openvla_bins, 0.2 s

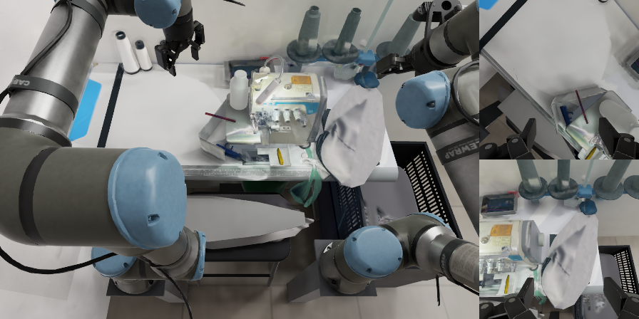R 386 -206 723, 0 4 100, 100 2 0, 87. L -153 -260 819, -5 46 88, 67 -64 37, 80. Camera 919, 2 -50 -87

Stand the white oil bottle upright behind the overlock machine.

128 128 128 128 128 128 254 164 119 150 117 123 85 232
